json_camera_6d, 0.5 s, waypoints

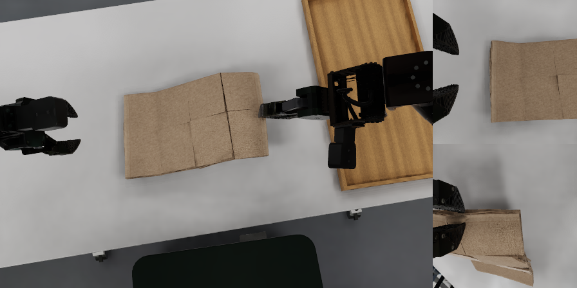R 104 -65 934, -64 9 77, -77 -3 -64, 15. L -288 -32 883, 35 0 94, 14 99 -5, 45. Camera 996, 0 -22 -98
{"right": {"position": [0.104, -0.065, 0.934], "rotation": [0.030, 0.995, -0.091, -0.771, -0.034, -0.636], "gripper": 0.015}, "left": {"position": [-0.288, -0.032, 0.883], "rotation": [0.925, -0.148, -0.350, 0.139, 0.989, -0.050], "gripper": 0.045}}

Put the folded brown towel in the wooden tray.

{"right": {"position": [0.128, -0.098, 0.853], "rotation": [-0.245, 0.967, -0.074, -0.832, -0.249, -0.496], "gripper": 0.000}, "left": {"position": [-0.288, -0.032, 0.884], "rotation": [0.925, -0.148, -0.350, 0.139, 0.989, -0.050], "gripper": 0.045}}
